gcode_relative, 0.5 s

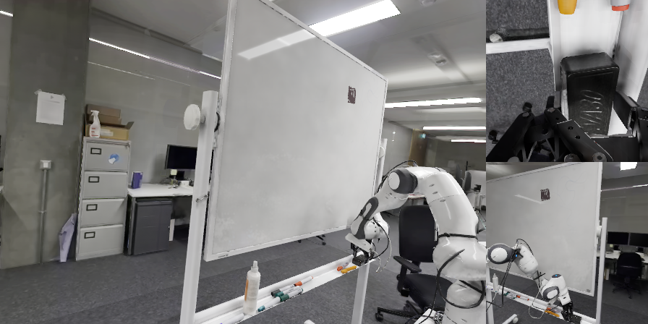R 527 -419 17, 18 -24 -95, 98 0 18, 58. Camera -123 1055 577, 78 -63 -5, -62 -78 12

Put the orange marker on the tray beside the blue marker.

G91 G1 X-0.8 Y0.0 Z0.4 A0.0 B0.0 C0.0 S58.8
